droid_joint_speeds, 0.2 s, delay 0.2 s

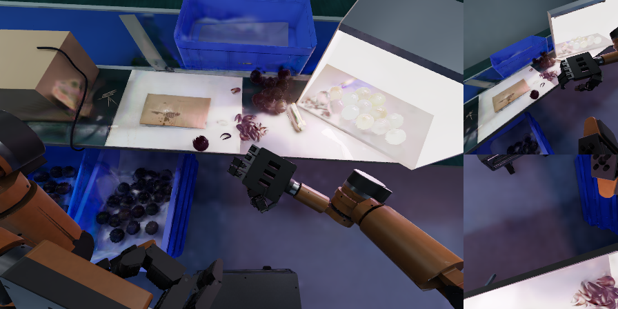R joints 10 91 86 46 -42 -55 21, 688 18 85, 16 7 -99, -90 -40 -17, 58, tips -96 -73 150, -109 -132 153, -85 -150 151, -37 -90 43, -19 -109 36. L joints -165 -70 -103 76 -107 -116 -101, 475 183 378, 57 -22 -79, -9 -97 21, 91, tips -95 65 157, -132 160 151, -109 181 149, -36 90 43, -18 109 35. Torso joints 326. Base. Head 20 45. Camera 513 81 742, 38 -2 -93, -1 -100 1

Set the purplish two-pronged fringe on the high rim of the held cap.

[0.00, 0.00, 0.00, 0.00, 0.00, 0.00, 0.00, 0.62, 0.000, 0.000, 0.000, 0.000, 0.000, 0.000, 0.000, 0.000, 0.000, 0.000, 0.000, 0.000, 0.000, 0.000, 0.000, 0.00, 0.00, 0.00, 0.00, 0.00, 0.00, 0.00, 0.40, 0.000, 0.000, 0.000, 0.000, 0.000, 0.000, 0.000, 0.000, 0.000, 0.000, 0.000, 0.000, 0.000, 0.000, 0.000, 0.000, 0.048, 0.000, 0.02, 0.00, 0.00]
